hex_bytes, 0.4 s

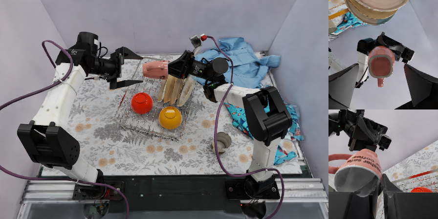R -14 552 516, -94 -28 19, 0 58 81, 6. L -106 536 491, 73 59 34, 0 -49 87, 80. Camera 849, -2 86 52, 100 2 0

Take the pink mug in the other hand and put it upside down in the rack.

7F98087FF8007FA7F9FFF7AD80685680080080020F
